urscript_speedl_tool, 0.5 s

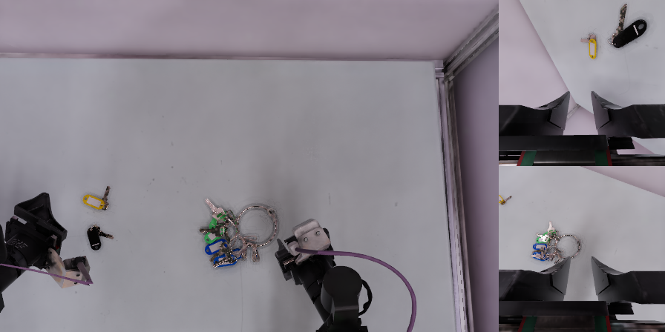R 83 922 53, -39 45 80, 89 -1 45, 44. L -382 916 104, 33 71 62, -34 70 -63, 44. Camera 1016, 0 98 20, 100 0 0

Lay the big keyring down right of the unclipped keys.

speedl(in_tool([0.046, -0.002, -0.107, 0.00, 0.00, 0.00]), a=5) # right
rq_move(119) # right
speedl(in_tool([-0.002, -0.002, -0.123, 0.00, 0.00, 0.01]), a=5) # left
rq_move(121) # left
